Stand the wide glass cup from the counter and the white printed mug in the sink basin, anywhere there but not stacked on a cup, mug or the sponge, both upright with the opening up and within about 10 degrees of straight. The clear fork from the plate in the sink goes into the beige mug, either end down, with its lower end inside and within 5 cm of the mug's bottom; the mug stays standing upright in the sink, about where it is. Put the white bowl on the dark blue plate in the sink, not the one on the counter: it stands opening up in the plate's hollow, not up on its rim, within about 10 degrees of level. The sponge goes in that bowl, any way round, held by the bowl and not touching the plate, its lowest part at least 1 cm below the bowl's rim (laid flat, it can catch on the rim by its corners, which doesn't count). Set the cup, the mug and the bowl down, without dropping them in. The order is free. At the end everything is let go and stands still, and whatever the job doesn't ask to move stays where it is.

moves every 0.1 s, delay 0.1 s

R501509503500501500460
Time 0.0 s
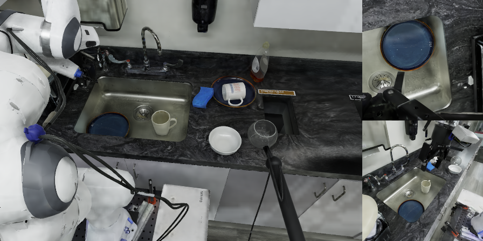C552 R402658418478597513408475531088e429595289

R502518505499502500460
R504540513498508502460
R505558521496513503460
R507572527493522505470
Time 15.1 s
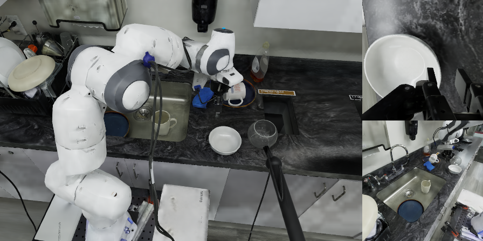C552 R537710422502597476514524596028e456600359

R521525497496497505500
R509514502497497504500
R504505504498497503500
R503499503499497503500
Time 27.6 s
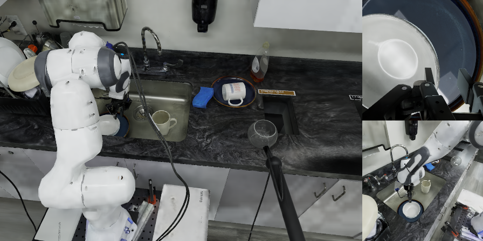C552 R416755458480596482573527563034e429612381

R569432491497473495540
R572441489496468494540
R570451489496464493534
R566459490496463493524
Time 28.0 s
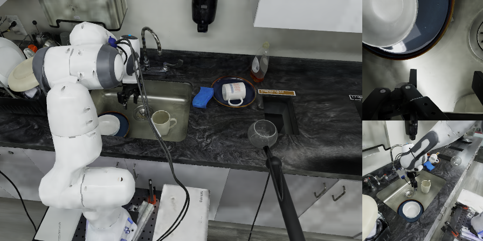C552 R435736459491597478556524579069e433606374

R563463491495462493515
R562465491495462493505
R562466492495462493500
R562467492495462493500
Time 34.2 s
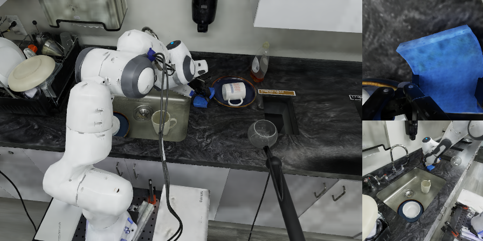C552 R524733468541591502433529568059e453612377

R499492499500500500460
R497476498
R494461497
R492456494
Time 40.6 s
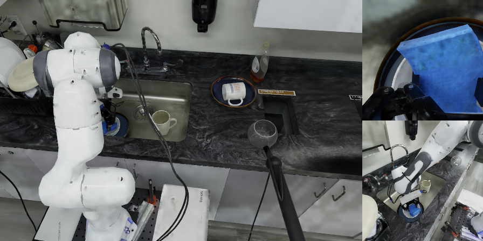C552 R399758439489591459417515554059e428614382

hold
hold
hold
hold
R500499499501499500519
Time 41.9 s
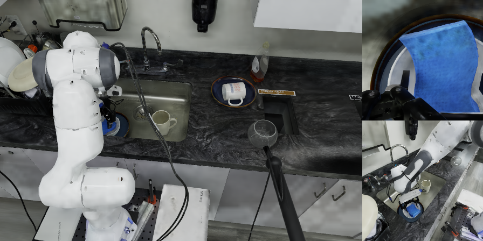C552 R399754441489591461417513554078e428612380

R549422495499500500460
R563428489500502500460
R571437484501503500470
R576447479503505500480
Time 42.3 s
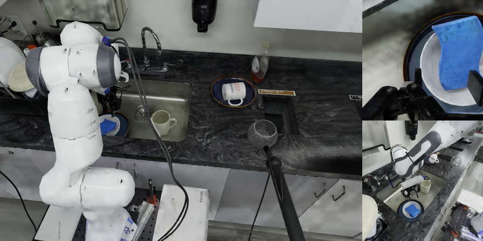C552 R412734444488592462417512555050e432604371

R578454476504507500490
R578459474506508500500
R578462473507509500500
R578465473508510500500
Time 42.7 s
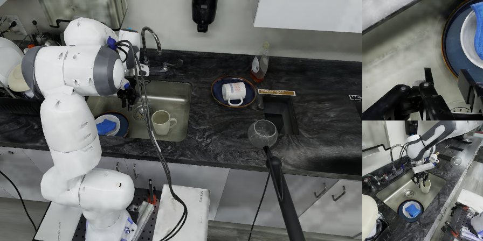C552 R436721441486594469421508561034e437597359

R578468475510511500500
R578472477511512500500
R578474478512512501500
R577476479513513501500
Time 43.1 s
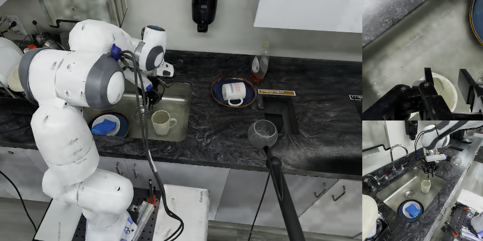C552 R462712436483596480429502570034e441592348

R576477481514513501500
R576479483515514502500
R575480483515514502500
R576481484515515502500
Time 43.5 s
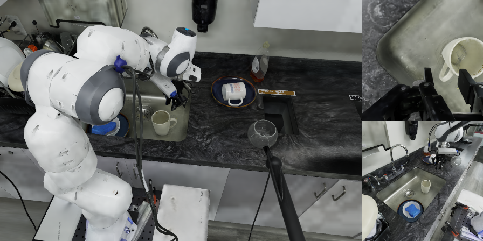C552 R487706431482598495438493579034e444590340

R577483485515515502500
R578484486515514502500
R580484488514514502500
R583487490514513502500
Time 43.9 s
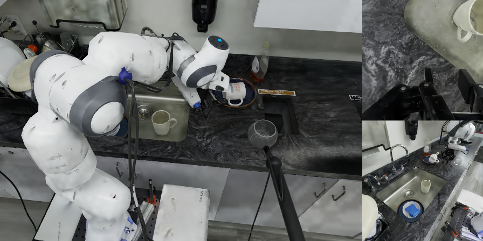C552 R511701425481598512451480585034e447590337

R586491491513513501500
R589497492512512501500
R590500492511512501500
R592504493510511501500
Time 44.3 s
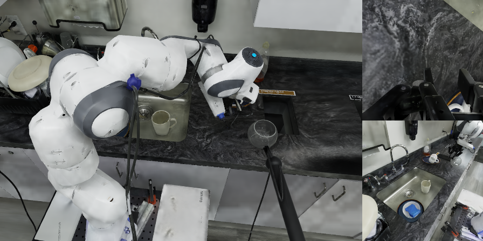C552 R535697419483595528463468587034e453592339

R592506493510510501500
R591510494509508502500
R589514495508507503500
R578520500506505503500
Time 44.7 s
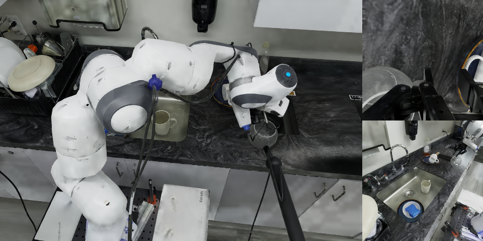C552 R561698415489591540473459587034e464598346

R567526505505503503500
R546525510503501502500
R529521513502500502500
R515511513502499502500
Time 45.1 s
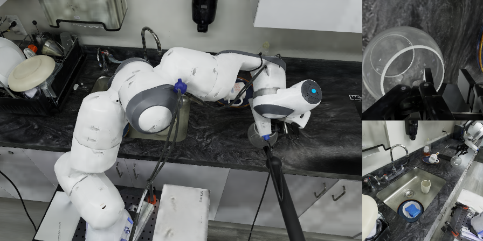C552 R579706413490590543478456587034e476606352

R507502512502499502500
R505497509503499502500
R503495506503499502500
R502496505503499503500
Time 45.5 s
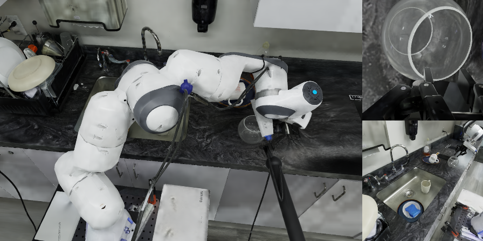C552 R581708415491590543477456587034e479610354

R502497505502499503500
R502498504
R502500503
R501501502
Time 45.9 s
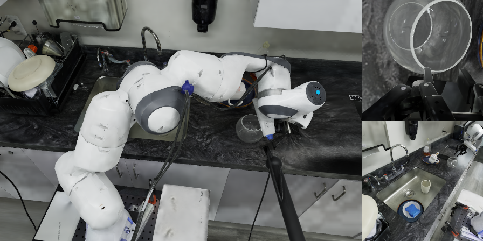C552 R581707416488589544478454586034e479610354

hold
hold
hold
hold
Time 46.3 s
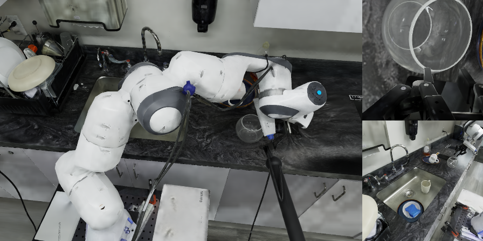C552 R582707416488589545478454586034e480611355

hold
R495499503
R490498506
R481498512
R473498517
R467500521
R465502522
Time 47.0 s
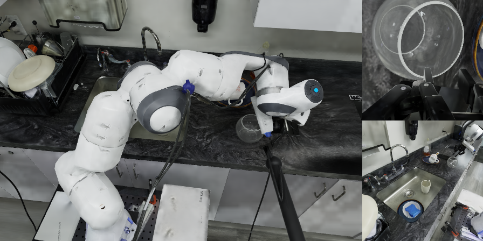C552 R578708420486588545476453585034e479611356

R469509520500504499500
R474516517500504499500
R481524513499504499500
R486528511499504498500
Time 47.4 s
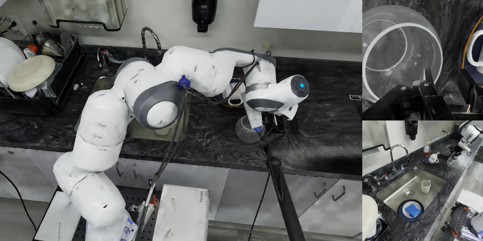C552 R571710427485588545475453584034e476609357

R492525508499504498500
R495521505499504498500
R498514502499503498500
R499508500499503498500
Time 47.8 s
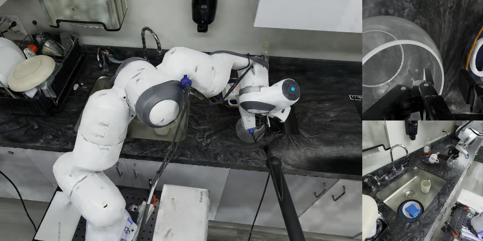C552 R568717430485588545477452585034e476610359

R500504499499502497500
R500503499499502497500
R500503499499502497466
R499503499499502497466
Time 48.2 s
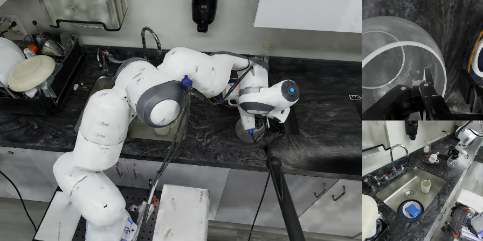C552 R568718430486588545477452585033e477611359

R498503499499502498469
R497502499499501499479
R497499498500501500490
R498498497500501500495
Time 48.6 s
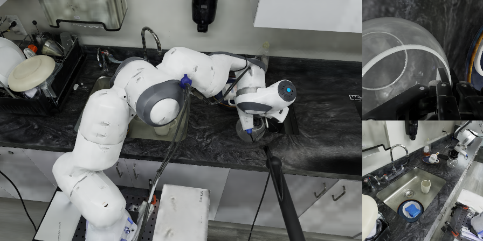C552 R568719431488588545477453585005e476611360

R498493497500501500495
R499487498500500500495
R497472500
R495457501
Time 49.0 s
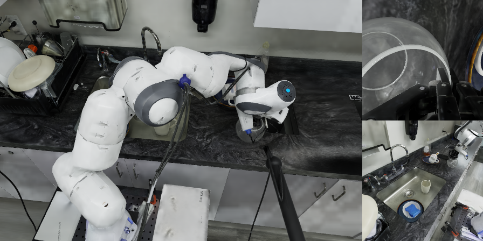C552 R568718430489588545478453586005e475610359

R493456500
R490459499
R490473497498500503495
R492486496498500503495
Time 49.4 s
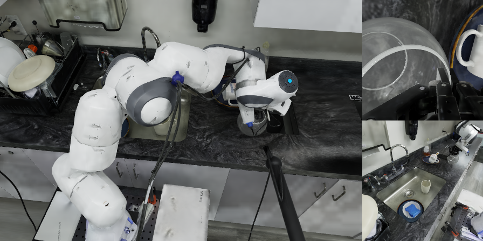C552 R568707432491588547477452585005e472606357

R494495496497500503495
R495498496497499503495
R496498497497499503495
R497496498498499503495
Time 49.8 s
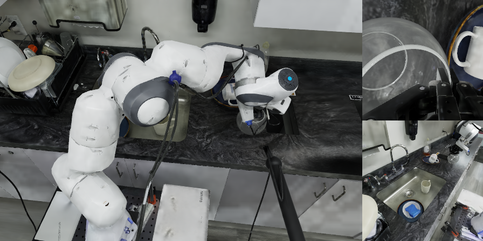C552 R566706431490588546477453585005e471605356

R499495499
R501495500
R502496501
R502498501
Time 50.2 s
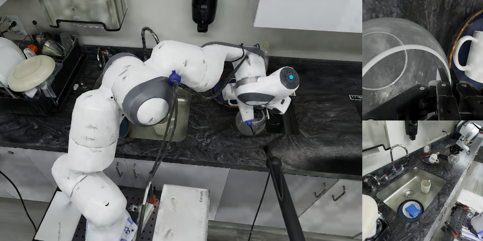C552 R565705430488588545478453586005e471605355

R502500501
R502501501
R502502500
R502502500
R502502500
R502502500
R502502500
R501502501
R501502501
hold
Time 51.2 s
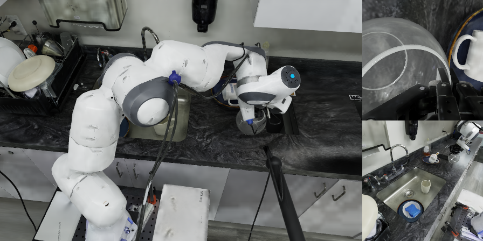C552 R566705430488589545478453586005e471605355

hold
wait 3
R491497505
R483495510
R463491520500498500495
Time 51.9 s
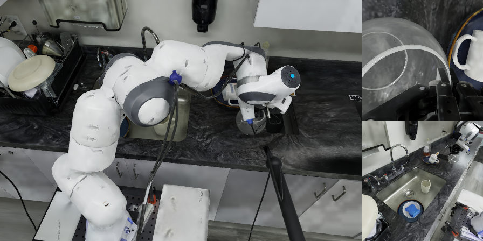C552 R566705431487589545478453586005e471605356

R445485528500496499495
R427482534500493499495
R417480535500491498495
R413480533500488498495
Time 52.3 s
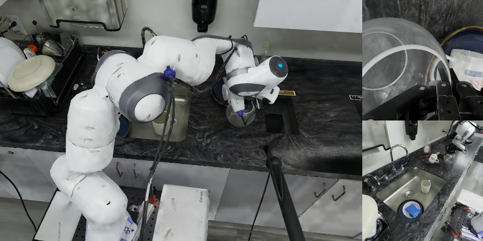C552 R552702441483588544473453584005e466603356

R414480530500486498495
R417478529500485498495
R419477529500483498495
R420474530500482498495
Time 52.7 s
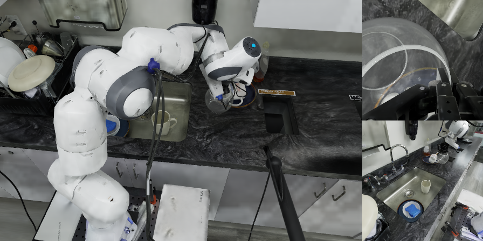C552 R528696454476588541459453578005e458598354

R421472531500480499495
R422473531500480500495
R424475533500479500495
R429492534500479499495
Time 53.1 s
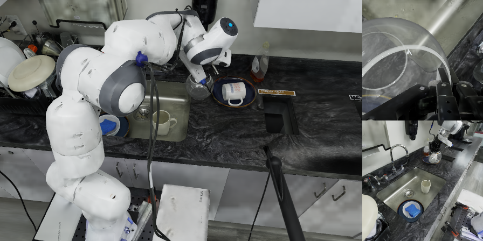C552 R504689466469588535444453568005e452596353

R433509534500478499495
R445538530500478499495
R456561526500477499495
R470579520500478499495
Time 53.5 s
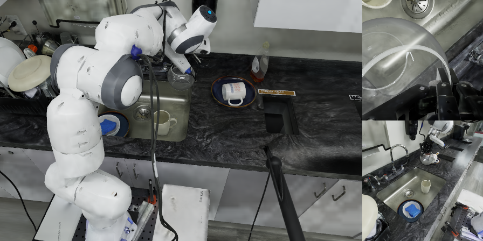C552 R483690475462588528431453555005e450598358

R480588518501479499495
R488591517502482499495
R491591517503484499495
R494590515504488499495
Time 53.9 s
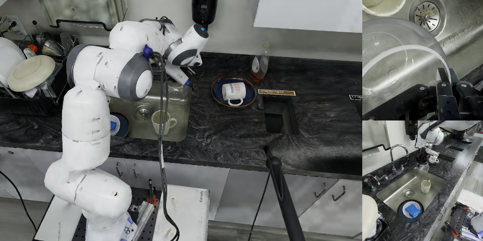C552 R476716477457589516422454542005e454606370

R496589514504490499495
R499582511504494499495
R500575510504496499495
R502557509505498499495
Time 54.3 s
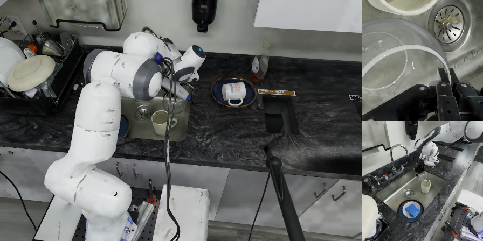C552 R474742479455589512418454534005e458618381

R502541509505499499495
R502525509504499499495
R502514508504499499495
R501508507504499499495
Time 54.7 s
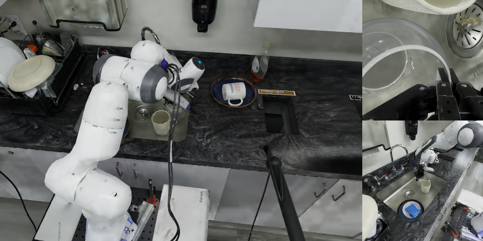C552 R474755479455588512418453533005e460626386

R501508504504499499495
R500508503503500499495
R500508502503500499495
R500508502503499499495
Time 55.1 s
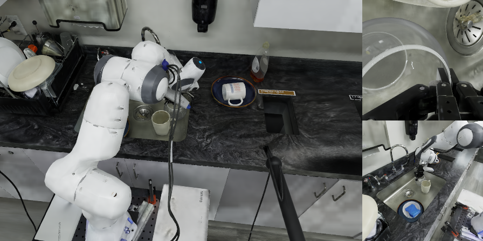C552 R475755480454588513418453533005e461626386

R500508502503499498495
R500508502503499498495
R499508501
R499507499
R499507498
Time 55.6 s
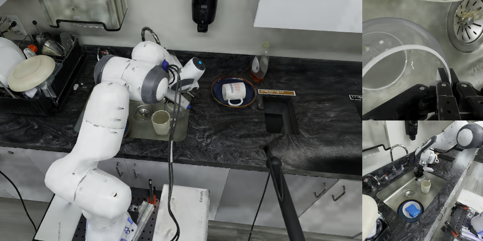C552 R475755481455588515418453532005e461627386

R499507497
R499507496
R499507496
R499504496500500499527
